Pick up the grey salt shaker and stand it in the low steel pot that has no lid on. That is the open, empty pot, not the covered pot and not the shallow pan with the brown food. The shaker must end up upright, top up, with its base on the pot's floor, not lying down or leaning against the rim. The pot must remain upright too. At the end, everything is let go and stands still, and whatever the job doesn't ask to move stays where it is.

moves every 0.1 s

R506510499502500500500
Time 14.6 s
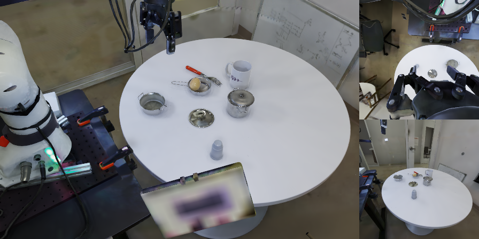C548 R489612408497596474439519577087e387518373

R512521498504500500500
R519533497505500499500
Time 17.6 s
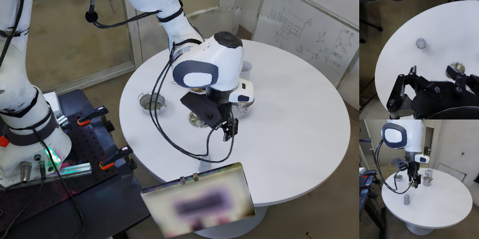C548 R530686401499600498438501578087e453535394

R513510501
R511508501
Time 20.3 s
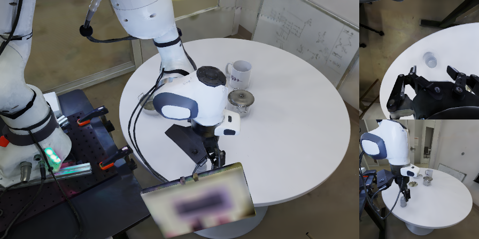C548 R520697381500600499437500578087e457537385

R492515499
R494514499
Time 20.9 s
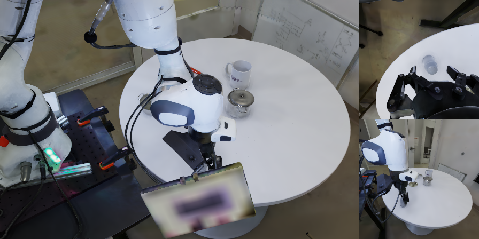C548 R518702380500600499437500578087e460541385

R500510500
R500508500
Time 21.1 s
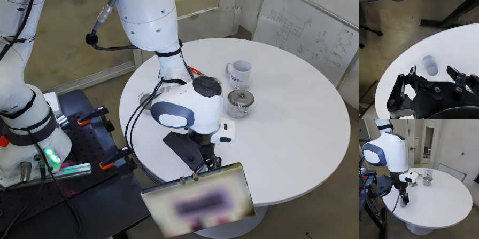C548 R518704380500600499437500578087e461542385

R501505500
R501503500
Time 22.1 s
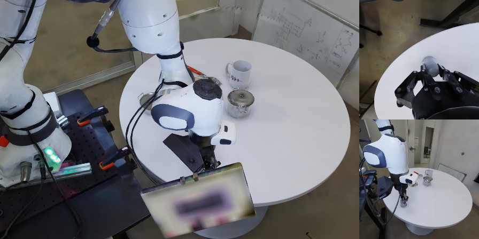C548 R518705380500600500437500578038e462543384

R499500501500500500462
R499500500500500500462
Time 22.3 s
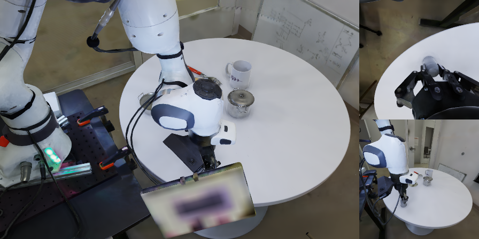C548 R518705380500600500437500578038e462543384

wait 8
R498490503
R497480505
R493463511
R489446517
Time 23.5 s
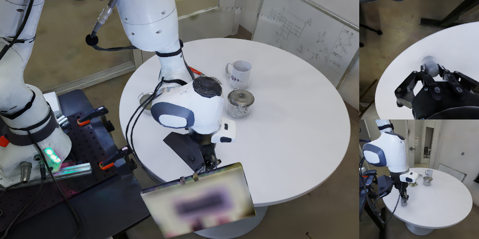C548 R519702382501600500437500578038e460541384

R479437531
R470434542
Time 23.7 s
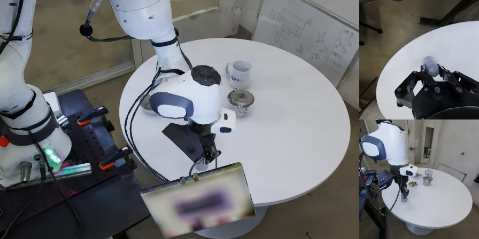C548 R518695386502600501437500577038e455536386

R464447547
R461462546499502502490
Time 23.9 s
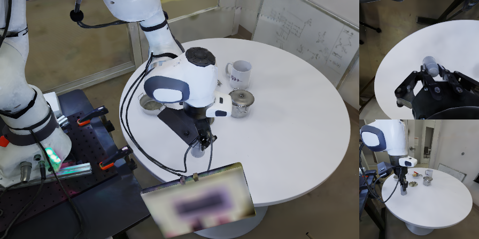C548 R514688394502600502436500577038e448531389

R461475542498502502490
R470485526498502503490
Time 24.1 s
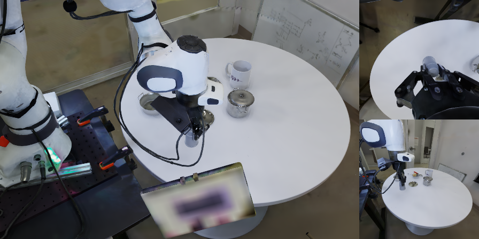C548 R509685401501600501437500577038e444528391

R473489525498502502490
R475491527
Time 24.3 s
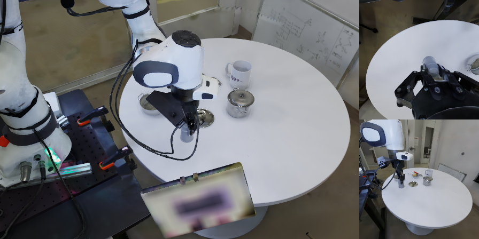C548 R506685405501600501437499577038e442527392

R473491533
R478491527
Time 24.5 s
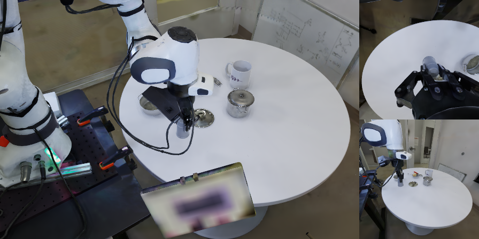C548 R503685408500600501437499578038e441527393

R478491529
R478491531
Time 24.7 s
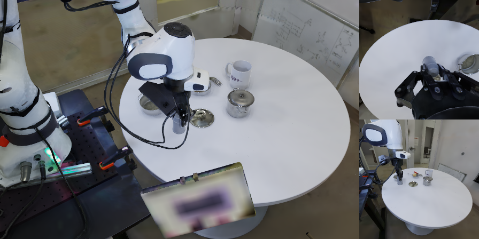C548 R500685414499600501437499578038e439526396

R476491536
R480491529
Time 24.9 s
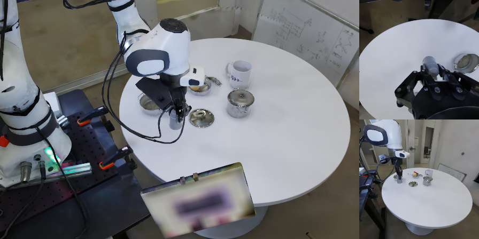C548 R497685419499600500437499578038e438526397

R479491532
R478491533
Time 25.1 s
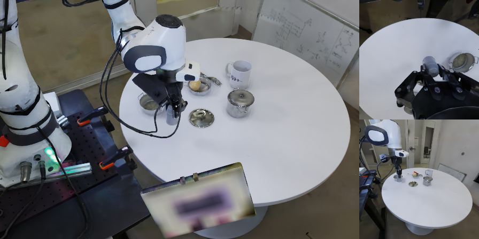C548 R494685424499600500437499578038e437526399

R476492538
R481492530
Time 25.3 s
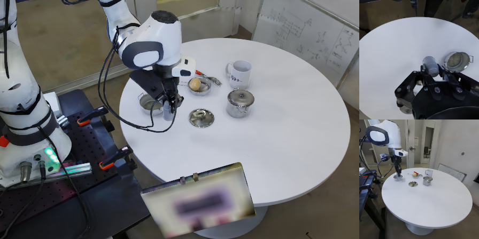C548 R491685429499600500437499578038e436526400

R480492531
R479492532
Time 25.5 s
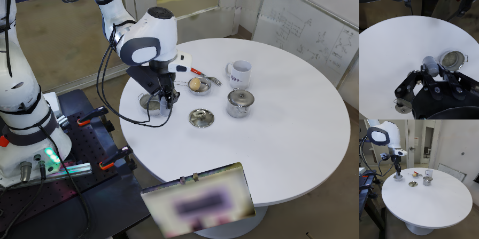C548 R489685433499600500437499578038e435526402

R477492537
R481492529
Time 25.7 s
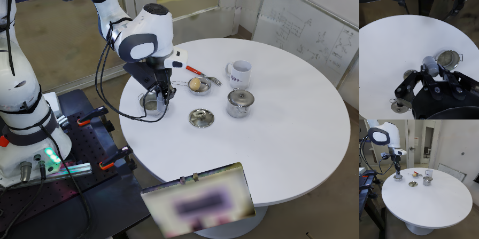C548 R485685439499600500437499578038e434525404

R481494530
R483495528
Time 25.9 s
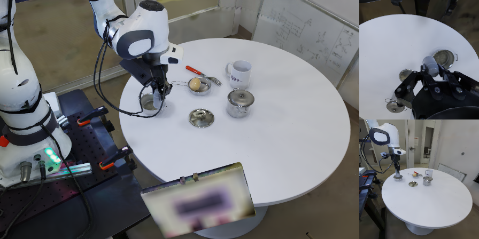C548 R482685443499600500437499578038e433525405

R484496528
R486496528
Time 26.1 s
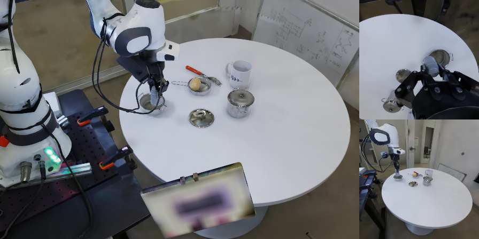C548 R479685447499600501437499578038e431525407

R489497524
R492499520
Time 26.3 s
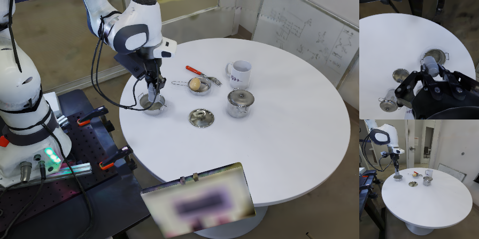C548 R477684451499600501437499578038e431525408

R495500516
R496502513
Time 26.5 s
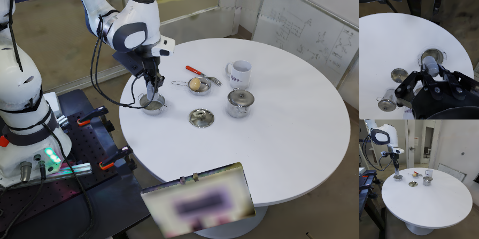C548 R476684453499600501437499578038e430525408

R497502512
R497503512
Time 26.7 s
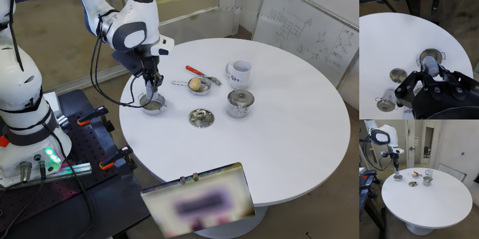C548 R475684454499600501437499578038e430526409

R497503512
R497503512
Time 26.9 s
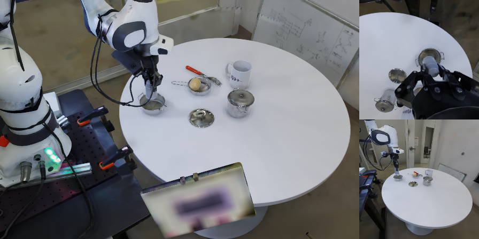C548 R474685455499600501437499578038e430526409

R499502510
R500501508
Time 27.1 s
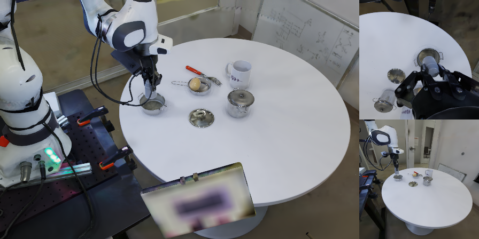C548 R474685456499600501437499578038e430526410

R502501506
R502500504
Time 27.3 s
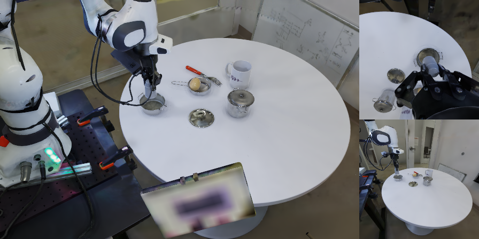C548 R474685456499600501437499578038e430526410

R502500504
R502500504
